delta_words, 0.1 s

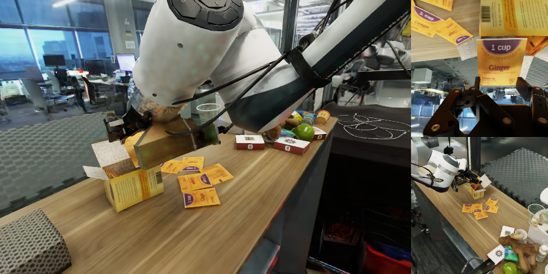R -158 170 431, -47 62 62, -79 0 -61, 58. Camera 313, -1 38 92, 100 3 0

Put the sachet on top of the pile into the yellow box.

R left 14 up 6 away 5 tipaway 2 tipleft 2 close 40
